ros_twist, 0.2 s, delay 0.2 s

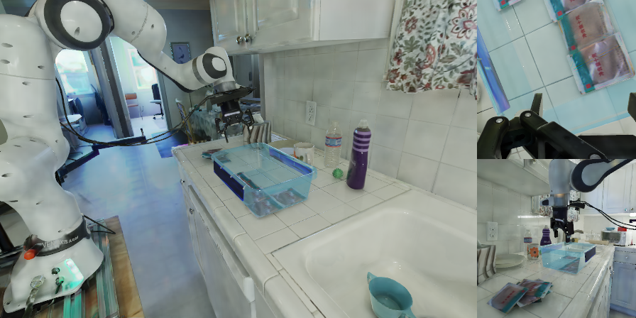R 610 52 157, 4 -31 -95, -86 46 -19, 88. Camera 156 -695 438, 47 79 -38, 84 -53 -7

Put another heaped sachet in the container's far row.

twist: {linear: {x: 0.004, y: 0.123, z: -0.001}, angular: {x: -0.07, y: 0.20, z: 0.66}}
gripper: {position: 0.088}
